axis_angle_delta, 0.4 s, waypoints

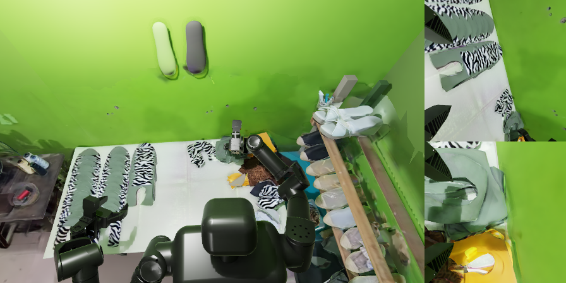R 584 -128 74, 36 -14 -92, -17 -98 8, 94. L 264 444 237, 75 -30 -59, -38 -93 -2, 94. Camera -90 49 1233, 54 -3 -84, -6 -100 -1

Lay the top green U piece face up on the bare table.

right position: 0.2 -0.3 -0.8; rotation: -0.06 -0.11 -0.99 0.4; gripper: 5.5
